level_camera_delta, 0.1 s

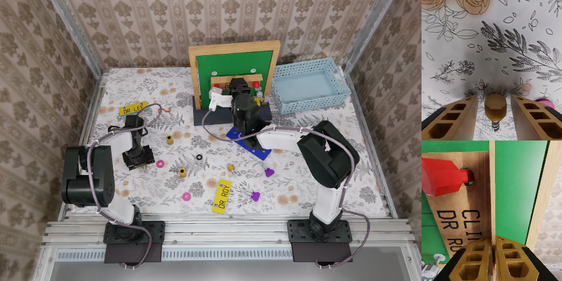R 67 705 638, -6 0 100, 0 -100 0, 2. L -287 935 435, -4 99 10, 94 0 34, 40. Camera 950, -3 87 49, 100 3 0

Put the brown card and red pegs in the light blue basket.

R499498493485499499498 L500500500500500500501
